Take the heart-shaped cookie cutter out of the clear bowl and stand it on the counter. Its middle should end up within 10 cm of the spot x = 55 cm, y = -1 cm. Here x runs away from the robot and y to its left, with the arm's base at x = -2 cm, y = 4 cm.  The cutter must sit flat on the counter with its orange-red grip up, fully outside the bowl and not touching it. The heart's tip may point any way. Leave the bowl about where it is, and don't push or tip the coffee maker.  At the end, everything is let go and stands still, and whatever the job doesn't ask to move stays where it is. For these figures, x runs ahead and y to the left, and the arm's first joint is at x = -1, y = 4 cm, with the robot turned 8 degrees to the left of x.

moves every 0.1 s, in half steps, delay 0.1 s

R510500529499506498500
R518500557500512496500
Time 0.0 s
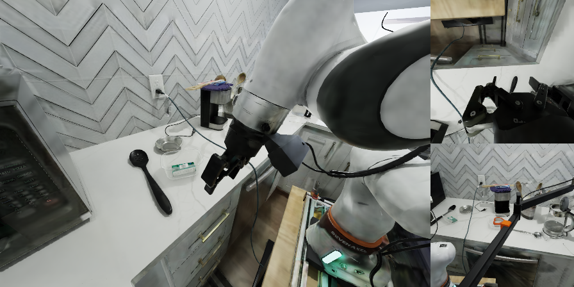C532 R507568308472596497435479427088e640480285

R528500584499514494491
R535498600500514493491
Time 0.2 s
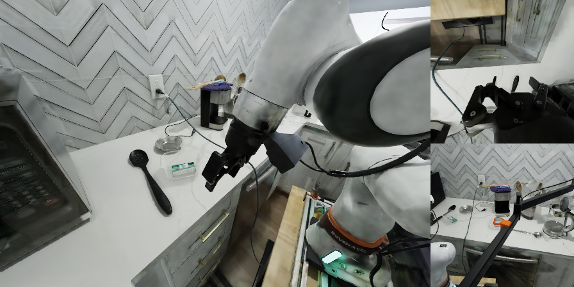C532 R508568311472596497433479429087e640480285

R539498603499514491493
R532498572500508493500
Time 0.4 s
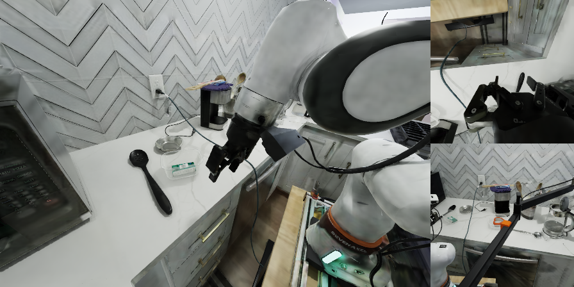C532 R510569319473596498429479432079e639480284

R531498570500506493496
R533498574500506493500
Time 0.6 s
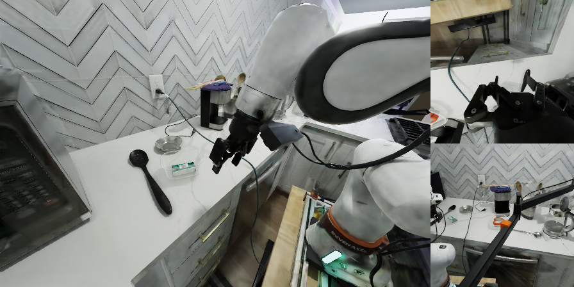C532 R512569324474597499427480435079e639480284

R538498589499508491500
R531498570499506494500
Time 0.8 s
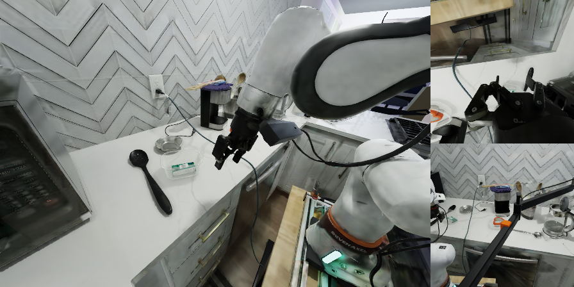C532 R514569329475597500425480436075e638480283

R529500574498506492500
R528500577498506492500
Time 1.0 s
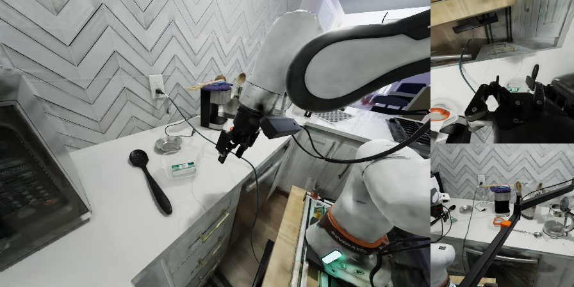C532 R516569335475597500424481438075e638479283

R531500589498508489500
R524498570498506492500
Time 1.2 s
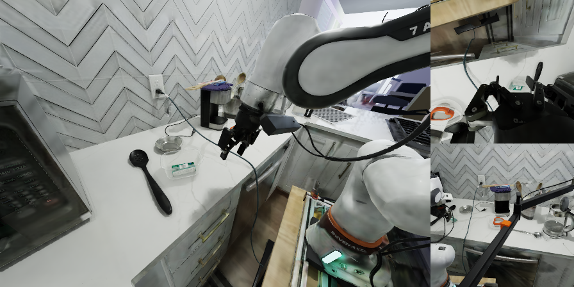C532 R518569340476597500422481440075e636479283

R523498573498506492492
R525498579497506490492
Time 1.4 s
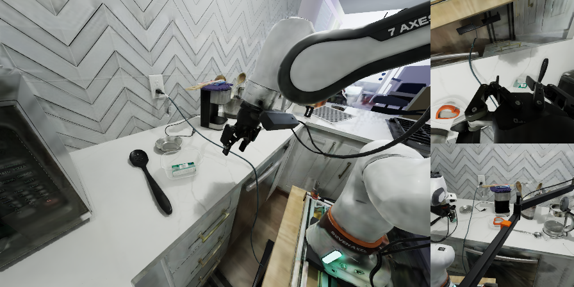C532 R520569346477597501420482443074e635478283

R528498593498508489493
R521498574497506490500
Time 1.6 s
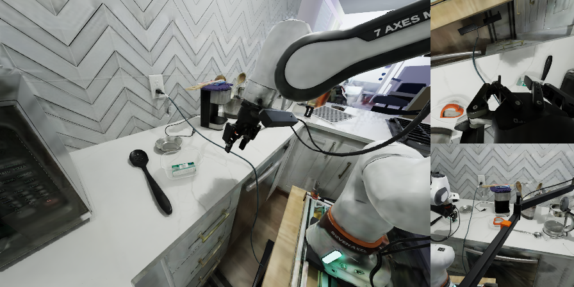C532 R522569351478598501419482445066e633478284

R522500575497506490500
R525500579497506490500
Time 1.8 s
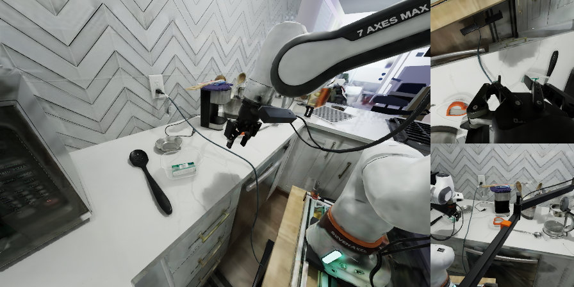C532 R524570356479598502417483447066e631476285

R530500592497508490500
R523498573498504492500
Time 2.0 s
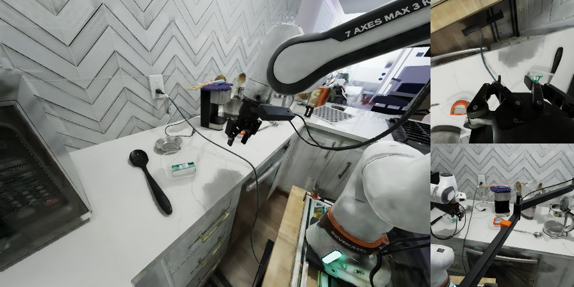C532 R525570361480598502415484449066e628475286

R523500577497504490491
R526502580497506490491
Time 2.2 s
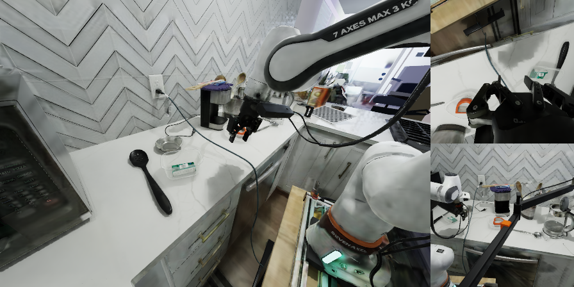C532 R527570367481598502414484451066e626474287

R528502593497508490493
R524500574497506490500
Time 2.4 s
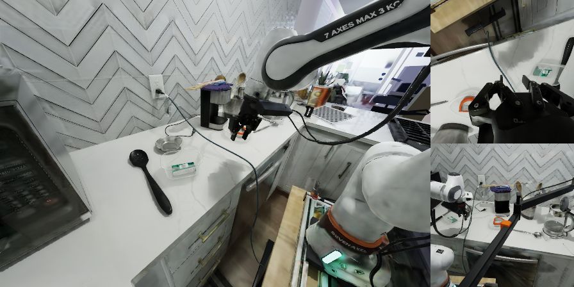C532 R529570372482598502413485453057e624474289

R523502577497506490500
R525504583497506490500
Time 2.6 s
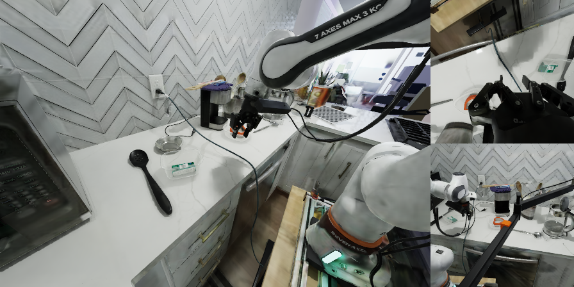C532 R531571377483599503411486456057e621473291

R529504594497508490500
R524502574495504491500
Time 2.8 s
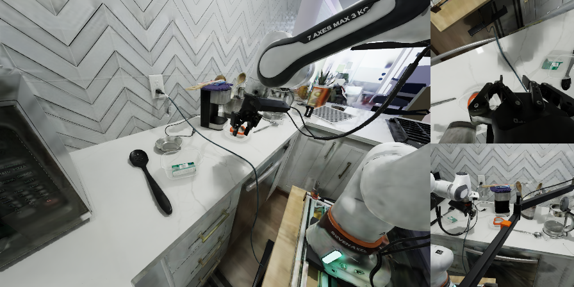C532 R532571382484599503410487458057e619472294

R525504579495506491492
R527506582497506490492
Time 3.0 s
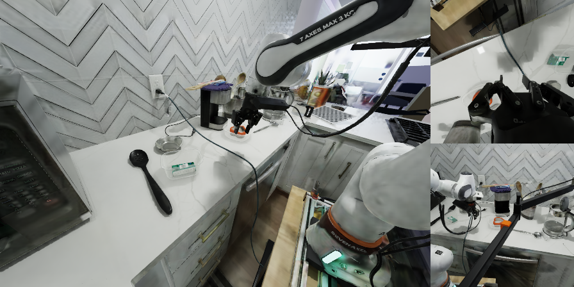C532 R534572388485599503409487460057e616471297

R532506595497508490493
R525504576497504490500
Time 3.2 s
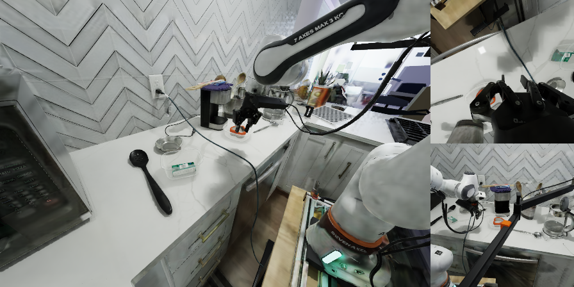C532 R536572393486599503408488463049e614471299

R525506579495506491500
R527508582497506490500
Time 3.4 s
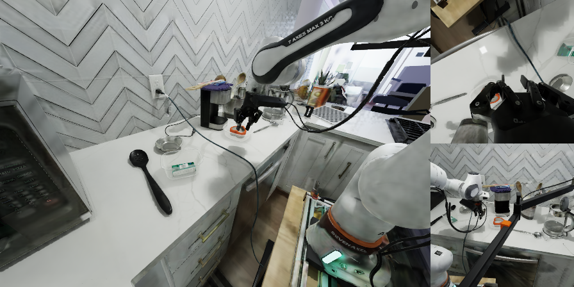C532 R538573399487599503407489465049e611470303

R532508595497508490500
R527506575497504490500
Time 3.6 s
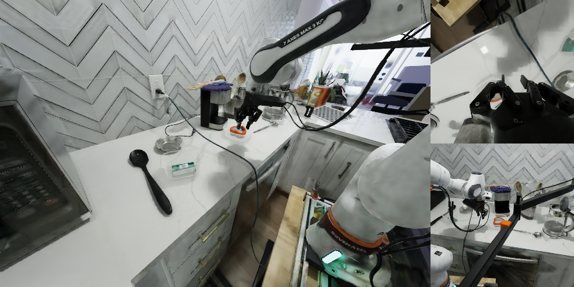C532 R539573404488599503406490467049e609470306

R527508579495506491492
R528510584495506491492
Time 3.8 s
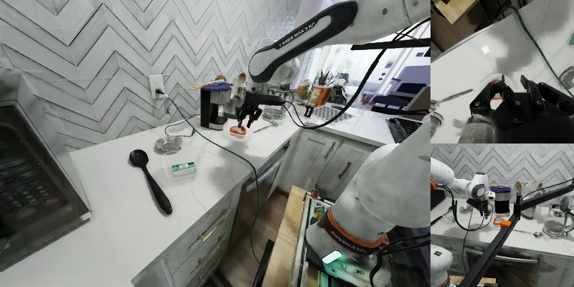C532 R541574409490599503405491470048e607470309

R532512595495508491493
R525510576495504491500
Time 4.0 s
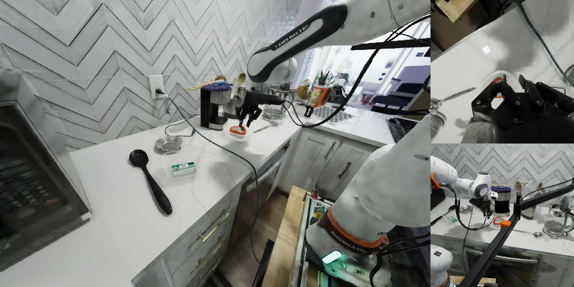C532 R543575416491600503404492473041e604471314

R526512578495506491500
R523514577495506491500
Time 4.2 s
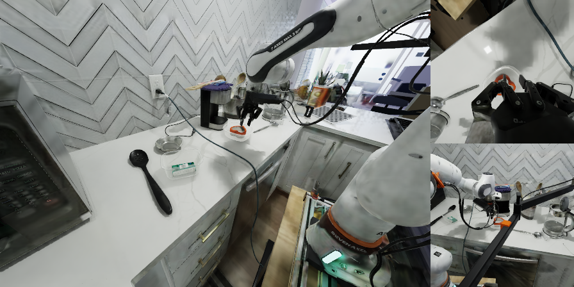C532 R545576420492600502404493474041e602471316

R525512579496506493500
R525512576496506493500
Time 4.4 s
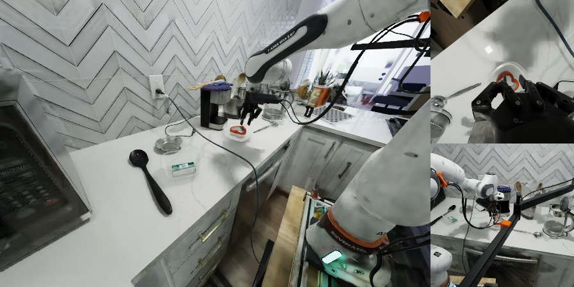C532 R546577424493600502403494477041e600472320

R522512566496506493492
R517510555496506493492
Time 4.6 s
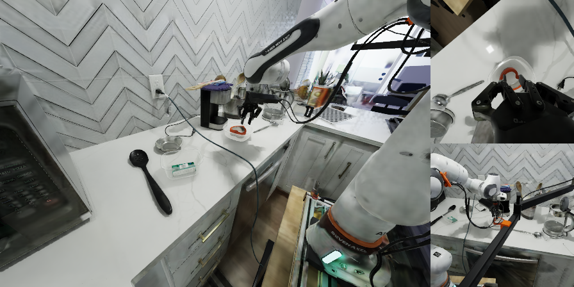C532 R548578429494600503402495479040e598473323

R513508544496504493493
R511506538496504493500
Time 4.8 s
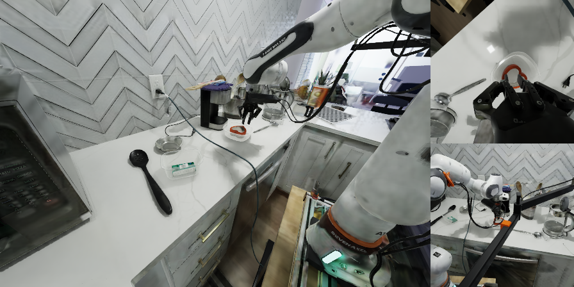C532 R549579433495600502402496480032e596473326

R510502531494506494500
R510500529495506496500
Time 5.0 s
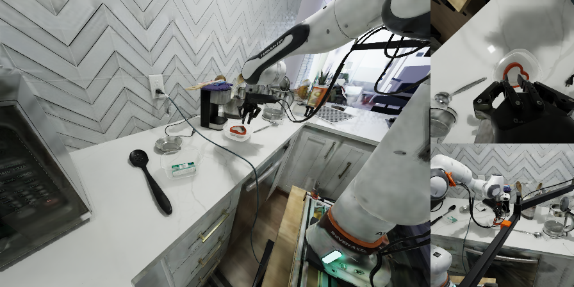C532 R550580435496600502402496481032e595474328

R512500528496510493500
R511502526496512493500
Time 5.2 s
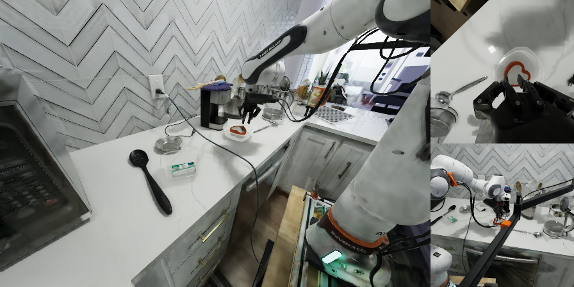C532 R550580436497600502402497482032e594475329

R510502524496514493500
R510500520496512493500
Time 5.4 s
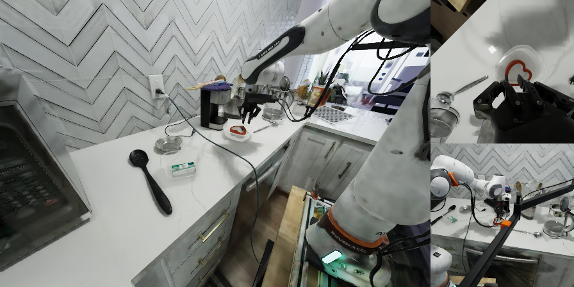C532 R550581438497600501401497484032e594475330

R509498515496508493500
R507498512497506495500
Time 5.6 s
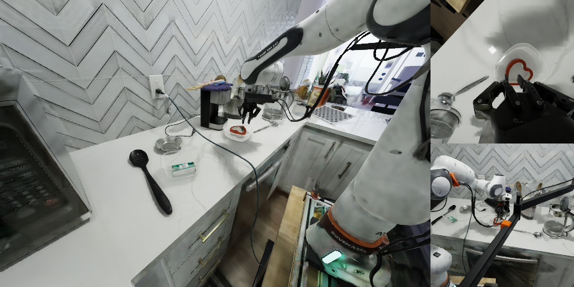C532 R550581438498600501401498486032e593475331

R508496509497504495500
R508496509497504495500
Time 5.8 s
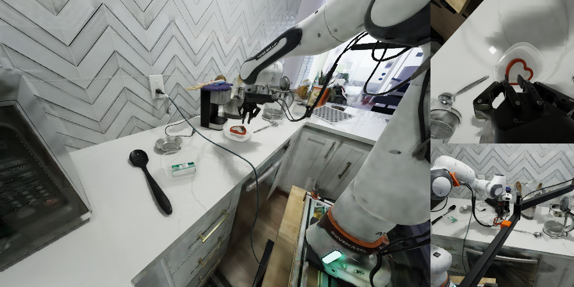C532 R550581439498600501401498487032e593476332

R508496509497504495500
R507496508
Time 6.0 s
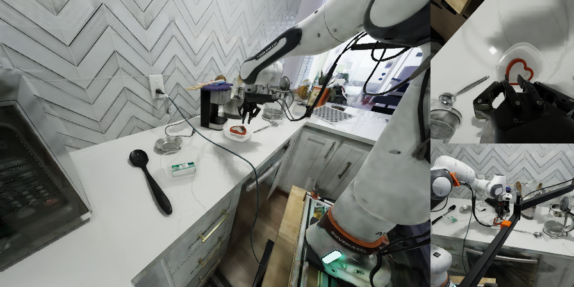C532 R551581439499600500401499487032e593476332

R504498507
R502500503
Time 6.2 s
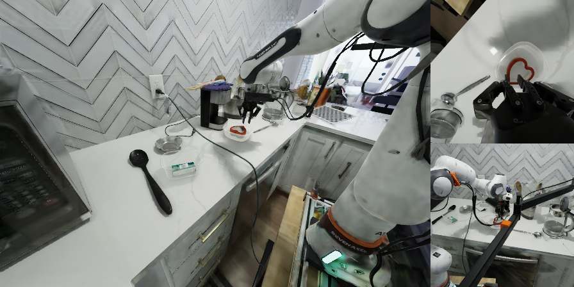C532 R551580439500600500401500488032e592476333

hold
hold
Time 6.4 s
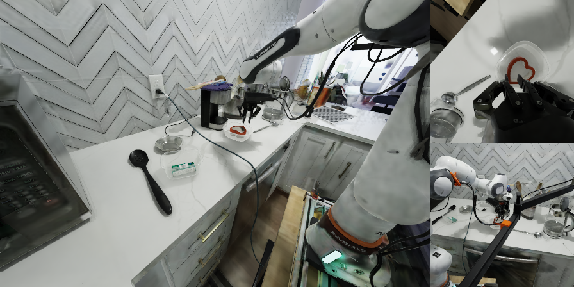C532 R551581440500600499401500489032e592476333

hold
hold
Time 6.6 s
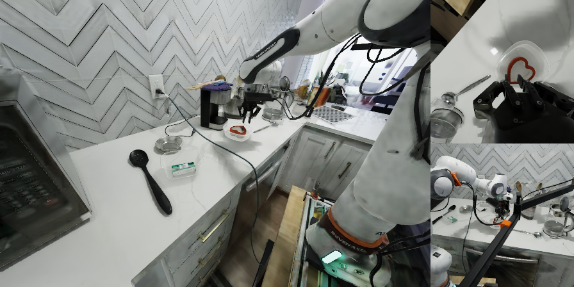C532 R551581440500600499401500489032e592476333

hold
R501514506
R502528515
R503546517
R500556519
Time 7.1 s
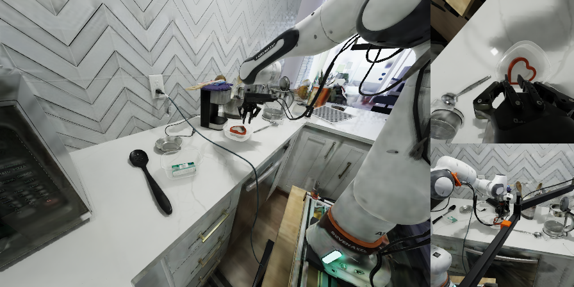C532 R552582440501600499401501489032e591477334

R496564516
R494566513505498504500
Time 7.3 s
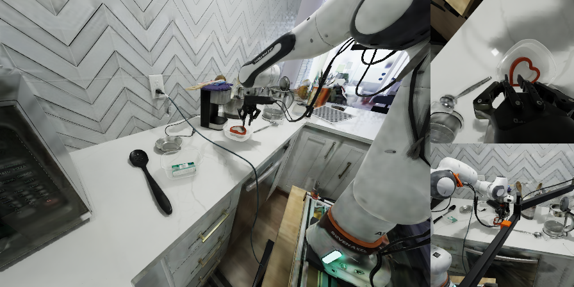C532 R553586441502600498401502489032e590478336

R494560509505498504500
R493552504504498507500
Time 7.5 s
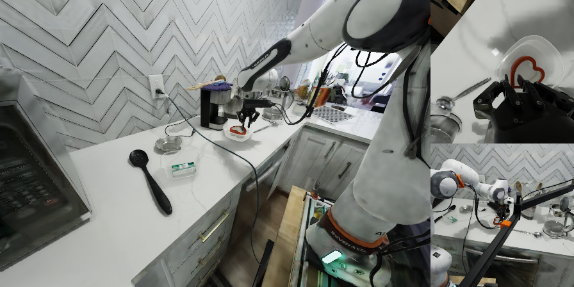C532 R553591442503600498401503489032e589479338

R491538501504498507500
R490526499504498507500
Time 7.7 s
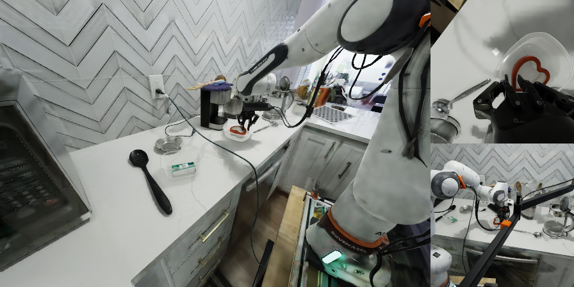C532 R553594442503600499401503489032e588480339

R490516499502498508500
R489510497502498508500
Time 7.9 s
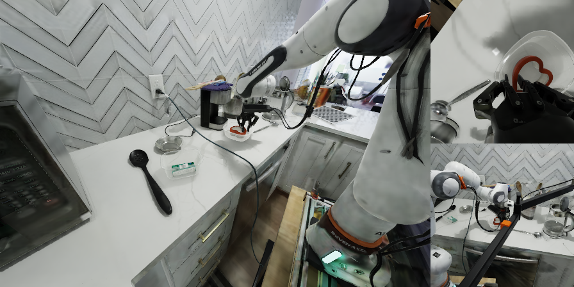C532 R553596443503600499401503490032e588480340

R489506497502498508468
R490502499502498508468
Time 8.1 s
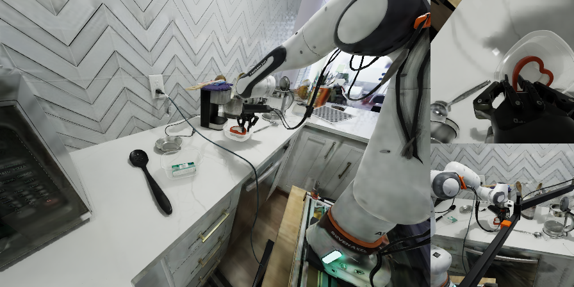C532 R553596442503600499401503490031e588480340

R490502499502498508470
R490502499502498508480
